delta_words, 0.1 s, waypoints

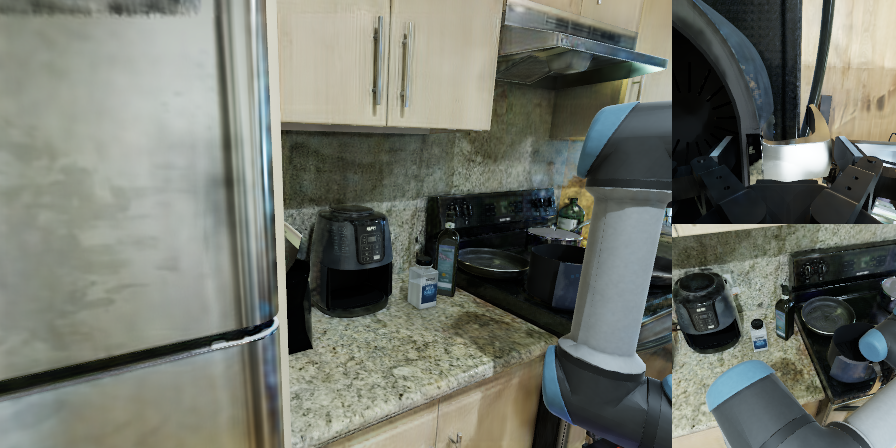R 794 337 867, 0 100 0, 42 0 -91, 85. Camera 516, 0 22 98, 100 0 0

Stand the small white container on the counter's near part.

R up 30 tipaway 0 open 1
